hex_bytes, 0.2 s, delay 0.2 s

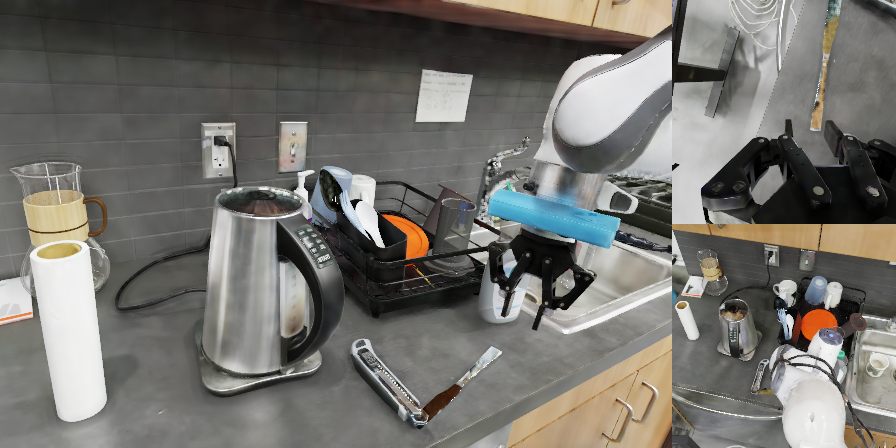R 289 323 510, -10 99 -12, -76 0 65, 40. Camera 417, 3 37 93, 100 -8 0

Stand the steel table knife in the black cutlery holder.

8008258478018108258C1
